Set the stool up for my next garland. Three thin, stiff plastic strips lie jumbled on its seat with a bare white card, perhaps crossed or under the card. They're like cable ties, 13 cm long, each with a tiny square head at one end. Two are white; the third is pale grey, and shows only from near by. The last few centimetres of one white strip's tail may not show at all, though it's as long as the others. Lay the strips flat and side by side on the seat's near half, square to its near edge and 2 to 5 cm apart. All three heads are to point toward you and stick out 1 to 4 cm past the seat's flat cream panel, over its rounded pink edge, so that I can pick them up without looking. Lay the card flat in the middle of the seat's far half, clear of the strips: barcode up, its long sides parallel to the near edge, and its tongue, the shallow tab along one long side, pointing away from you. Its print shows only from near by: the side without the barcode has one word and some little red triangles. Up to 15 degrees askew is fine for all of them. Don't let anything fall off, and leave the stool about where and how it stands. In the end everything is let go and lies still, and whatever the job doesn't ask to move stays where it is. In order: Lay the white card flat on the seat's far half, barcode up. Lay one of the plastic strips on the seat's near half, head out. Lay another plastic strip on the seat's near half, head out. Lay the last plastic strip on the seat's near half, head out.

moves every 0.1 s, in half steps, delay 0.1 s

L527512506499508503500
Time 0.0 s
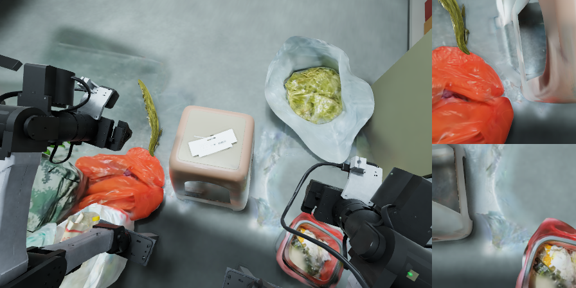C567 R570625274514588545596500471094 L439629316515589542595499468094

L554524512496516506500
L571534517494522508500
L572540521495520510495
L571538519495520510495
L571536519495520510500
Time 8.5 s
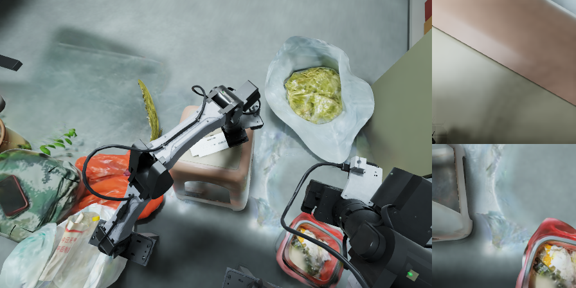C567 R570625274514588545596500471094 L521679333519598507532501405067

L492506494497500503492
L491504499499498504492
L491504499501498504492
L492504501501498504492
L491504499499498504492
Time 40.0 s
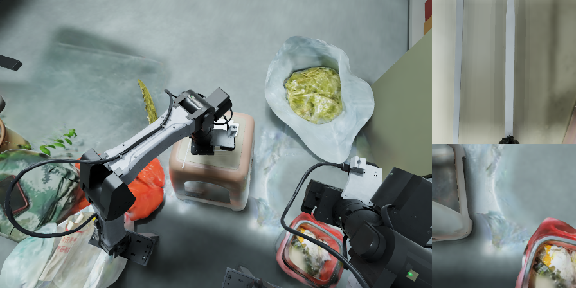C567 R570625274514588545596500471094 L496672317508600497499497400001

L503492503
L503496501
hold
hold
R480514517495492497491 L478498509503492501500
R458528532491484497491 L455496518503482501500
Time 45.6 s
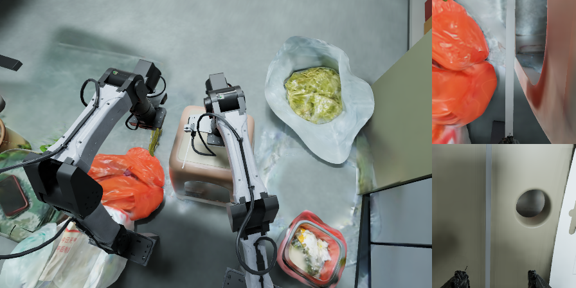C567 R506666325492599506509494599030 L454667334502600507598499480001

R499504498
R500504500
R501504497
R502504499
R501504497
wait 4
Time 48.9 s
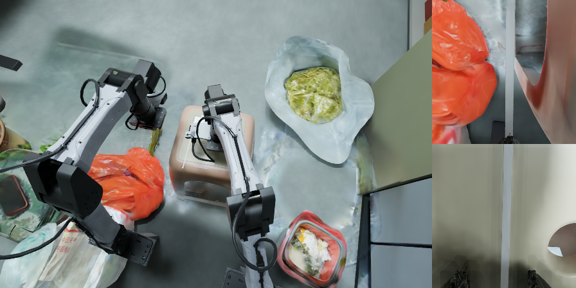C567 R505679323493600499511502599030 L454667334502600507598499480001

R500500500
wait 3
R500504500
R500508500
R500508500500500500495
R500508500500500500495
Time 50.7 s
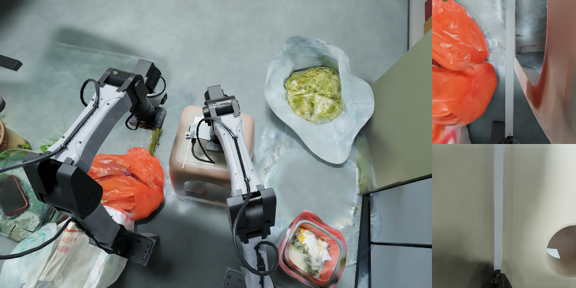C567 R505679323493600500511501599000 L454667334502600507598499480001

R503506501
R502506499
R503488501
R502468499
R500444506504500501500
R499422515513500502500
R497434518516500503500
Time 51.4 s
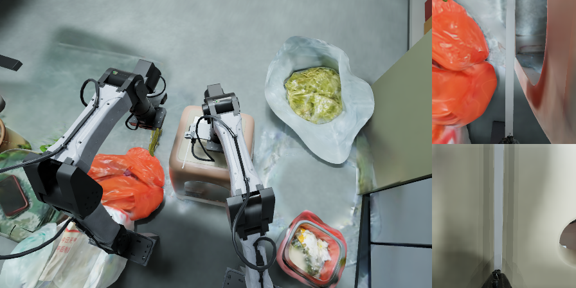C567 R505676322493600496511504599000 L454667334502600507598499480001

R499458517513500502500
R501480510506500500500
R501482508506500500500
R501484508506500500500
R501484508506500500500
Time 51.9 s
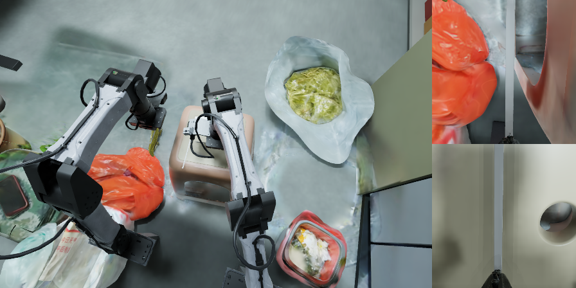C567 R505671323493600500510501599000 L454667334502600507598499480001

R501484508
R502488506
R503496501
hold
hold
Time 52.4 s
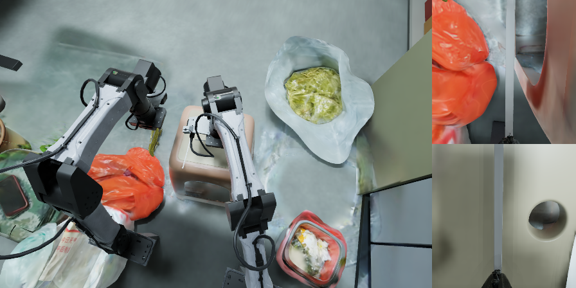C567 R505669324492600503510498599000 L454667334502600507598499480001

R484500484502504493500
R466502467505508488500
R451496451507512483500
R452474448512512484500
R472464465513514488500
R495468483511558496500
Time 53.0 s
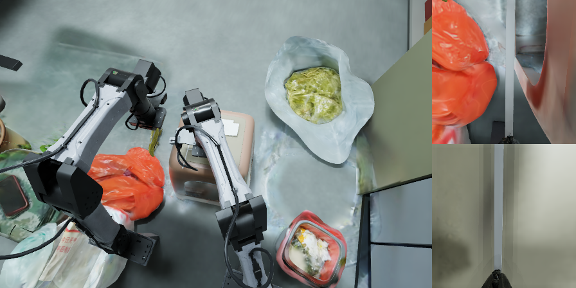C567 R496673317501600502512498599000 L454667334502600507598499480001

R506478494509600503500
R511480496509634508500
R508478498507648510500
R506476498510656512500
R506474498510660512500
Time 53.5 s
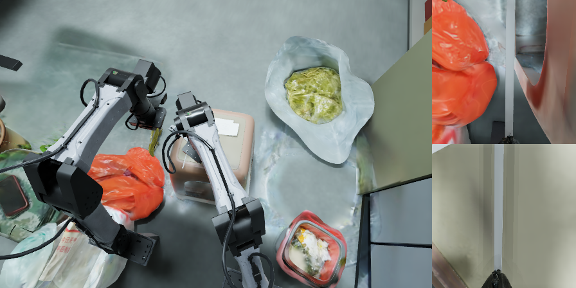C567 R495673315503600503568495573000 L454667334502600507598499480001

R506474498511662513500
R506474498511664513500
R506488498509618510500
R506500498508574506500
R507506496506538504500
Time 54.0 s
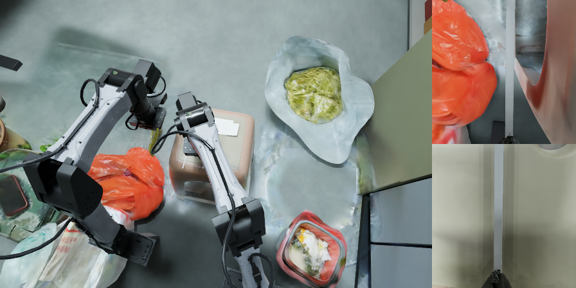C567 R495674316503600504600498494000 L454667334502600507598499480001

R507496496505520503500
R507490496507510502500
R506488498507506502500
R507490496507504502500
R505492496507502502500
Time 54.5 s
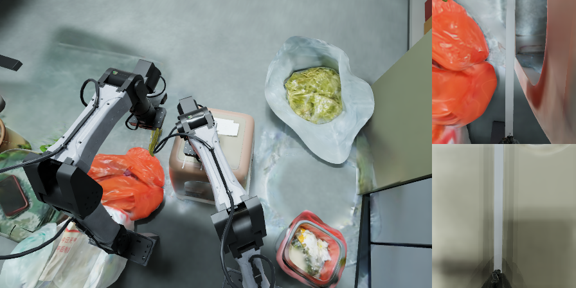C567 R496678315503600504599498483000 L454667334502600507598499480001

R507496496
R506498494
R506496494
R506494494
R506492494
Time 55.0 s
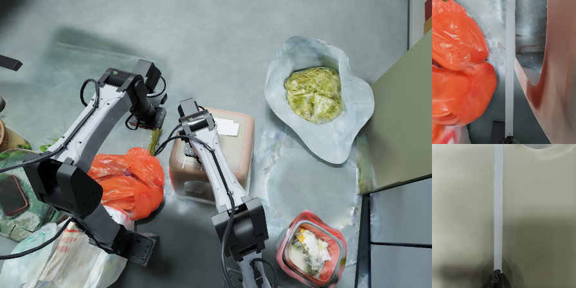C567 R496679316502600506598499483000 L454667334502600507598499480001

R506492494
R506492494
R506492494
R506492494
R505494496
R504494501
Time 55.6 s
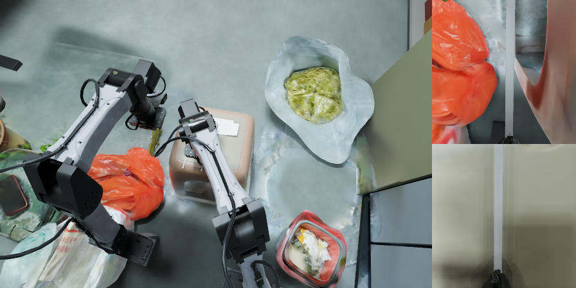C567 R496679315502600506598499483000 L454667334502600507598499480001

R503496501
R501494504
R503496503
R501496504
R501496504
R501496504
R501496504
R501496504
R501496502
R501496502
R501496502
R501496502
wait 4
R499498503500500500514
R499498503500500500514
R499498503500500500509
hold
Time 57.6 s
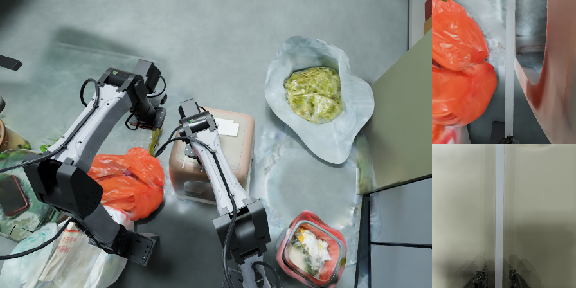C567 R496678315502600506598499482014 L454667334502600507598499480001

hold
hold
R500486500
R500470500
R499456503
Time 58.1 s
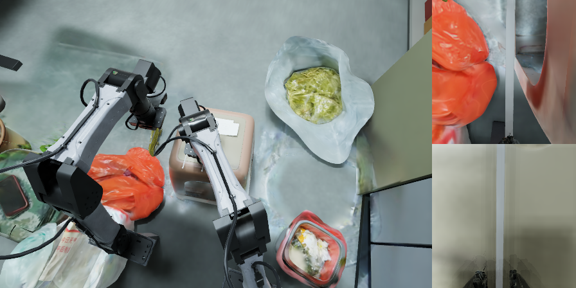C567 R496675315502600507598500482014 L454667334502600507598499480001

R499454504
R522466491501502497511
R545484482505502496511
R561490466503502495505
R567472460506500494510 L525504488
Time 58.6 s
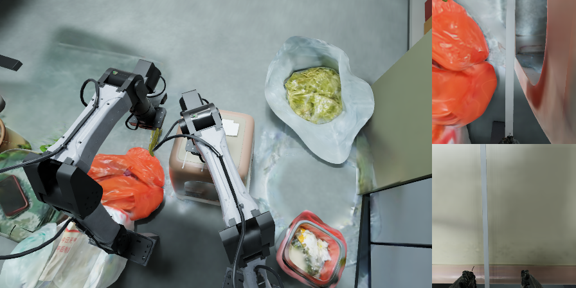C567 R500665313502600509598500480024 L454667334502600507598499480001

R564466458509498495510 L552508473
R564472458506496494505 L571512460
R566478458506496494511 L580512455
R566480458506496494511 L576512457
R564480457504496492506 L575514457501492502500
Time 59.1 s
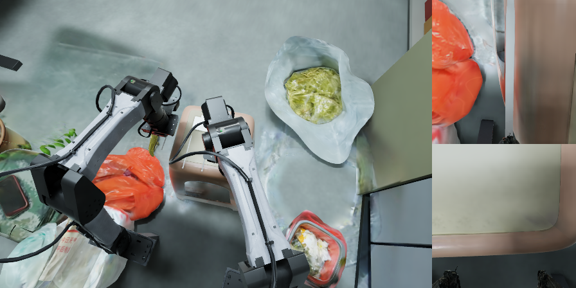C567 R514656306504598518597500476041 L465669329503600507597499477001

R564480458506496492511 L573516460501492502500
R564482458506494492510 L571516460501492502500
R564484458504494492505 L569518461501492504500
R564482458504494494511 L560538464499494504500
R564482458504494494511 L551560469499494504500
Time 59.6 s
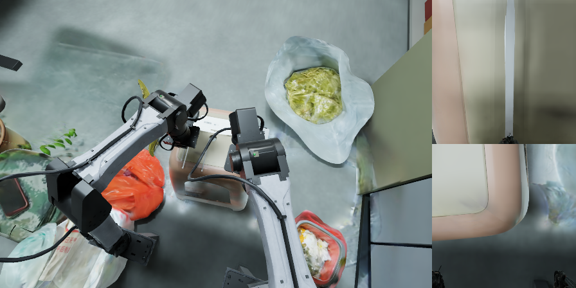C567 R528647298507596526596500473056 L481671320504600508597497478001

R561484460504494494505 L538572473496494508500
R559484460504492494511 L519556479494494508500
R559486460503492495511 L507540489495494510500
R555488461501492496505 L499530496497496509500
R554488460501490496510 L499526496496498508500
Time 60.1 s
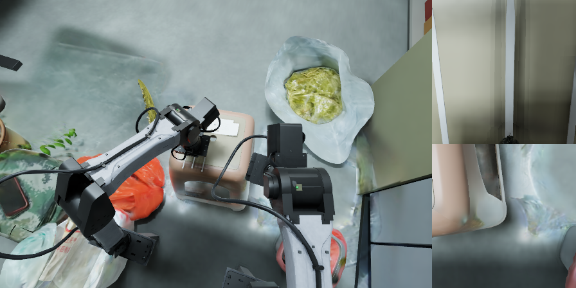C567 R543638290512593534595499470074 L487677317505599509598497480001

R552490458499490498510 L501526496496500508500
R548490459500490500505 L501526496496500508500
R547490462501488502511 L499522496496500508500
R545488465503488501511 L499514498
R540486468503486501506 L500504500
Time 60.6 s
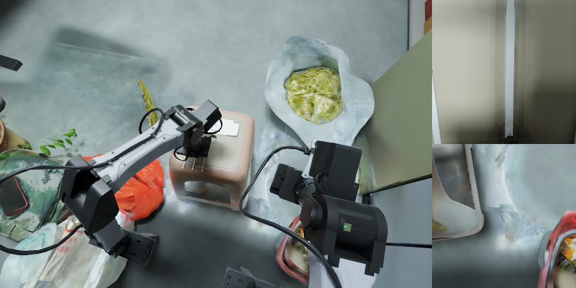C567 R558631281517591539594497466091 L487679316502600507598499481001

R522492483503484501500 L500500500
R514490491503484503500
R513488494503486503500
R515486493505488503500
R511488496505488503500
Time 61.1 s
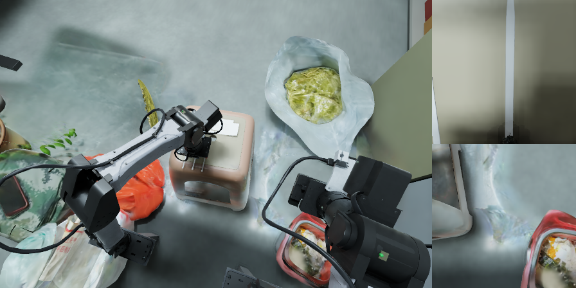C567 R566628276518590541594497466093 L487680317501600507598500481001

R506492498503488503500
R502494499503488503500
R503496501503488503500
R503496501503488503500
R503494501503490503500
